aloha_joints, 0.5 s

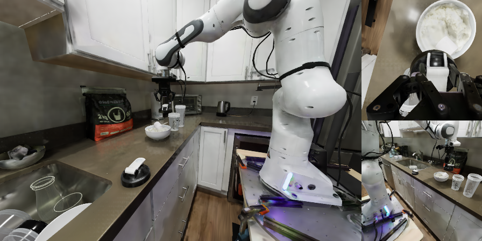R joints -3 12 -10 -103 1 116 55, 607 -133 206, 1 -2 -100, 92 39 0, 44. Camera 236 522 284, 36 -90 -23, -93 -37 1
[-0.051, 0.205, -0.173, -1.796, 0.018, 2.018, 0.958, 0.50]

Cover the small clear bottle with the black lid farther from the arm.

[-0.149, 0.281, -0.212, -1.671, 0.062, 1.952, 0.786, 0.04]
